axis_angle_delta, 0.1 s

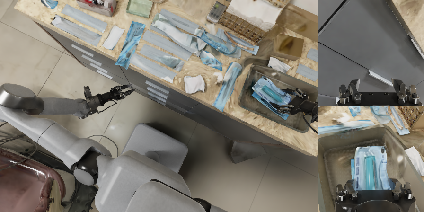R 572 -336 878, 27 49 -83, 95 -28 15, 71. L 358 292 648, 77 -62 -18, -32 -61 73, 70. Camera 202 57 1676, 13 5 -99, 45 -89 1

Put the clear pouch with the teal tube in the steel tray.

right position: 0.2 -0.3 -0.7; rotation: 0.29 0.52 -0.81 0.2; gripper: 6.3
left position: 0.0 0.3 0.8; rotation: 0.42 -0.81 0.42 1.1; gripper: 7.0
